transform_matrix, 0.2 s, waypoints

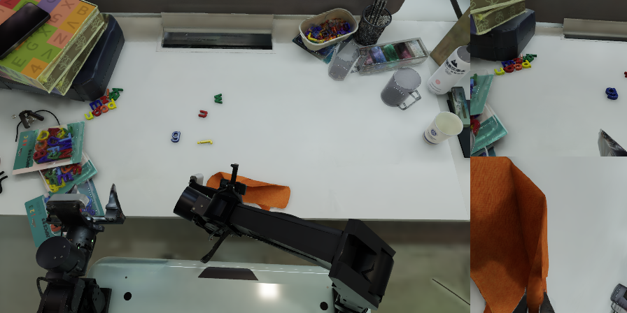R 264 -37 79, 65 -21 -73, 71 -17 68, 9. L 243 296 124, 98 -1 -18, -1 -100 4, 88. Camera 13 -31 868, 39 0 -92, 0 -100 0
right matrix: 0.267 0.714 0.647 0.264 0.963 -0.171 -0.209 -0.037 -0.039 0.679 -0.734 0.079; gripper: 0.009
left matrix: 0.182 -0.006 0.983 0.243 0.038 -0.999 -0.013 0.296 0.983 0.040 -0.182 0.124; gripper: 0.088

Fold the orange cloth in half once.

right matrix: 0.296 0.685 0.666 0.246 0.955 -0.201 -0.217 -0.030 -0.014 0.701 -0.713 0.067; gripper: 0.000
left matrix: 0.182 -0.006 0.983 0.243 0.038 -0.999 -0.013 0.296 0.983 0.040 -0.181 0.124
